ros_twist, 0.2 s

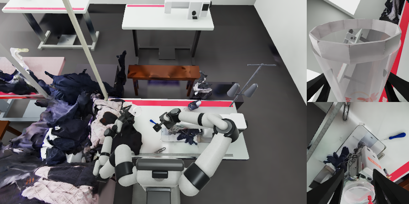R 339 -57 284, 0 -1 -100, 76 65 -1, 42. L 493 201 216, 78 -62 -2, -31 -36 -88, 72. Camera -129 19 1349, 52 2 -85, 3 -100 0

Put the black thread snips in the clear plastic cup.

right_twist: {linear: {x: 0.000, y: 0.000, z: 0.000}, angular: {x: 0.00, y: 0.00, z: 0.00}}
right_gripper: {position: 0.041}
left_twist: {linear: {x: -0.002, y: 0.017, z: 0.000}, angular: {x: 0.13, y: -0.09, z: -0.08}}
left_gripper: {position: 0.068}
